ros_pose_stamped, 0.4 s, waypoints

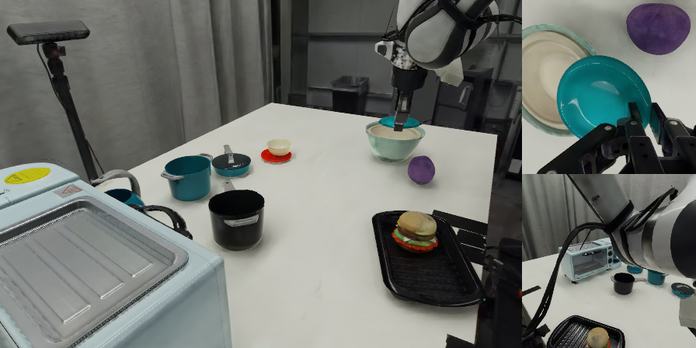R 456 -384 150, 7 -27 -96, -22 93 -28, 15. Camera 294 501 445, 49 -74 -45, -84 -54 -3
pose: {position: {x: 0.4564, y: -0.3844, z: 0.1498}, orientation: {x: -0.117, y: 0.983, z: -0.142, w: 0.018}}
gripper: {position: 0.0152}

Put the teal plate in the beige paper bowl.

pose: {position: {x: 0.4779, y: -0.4611, z: 0.1486}, orientation: {x: -0.122, y: 0.984, z: -0.127, w: 0.016}}
gripper: {position: 0.0001}
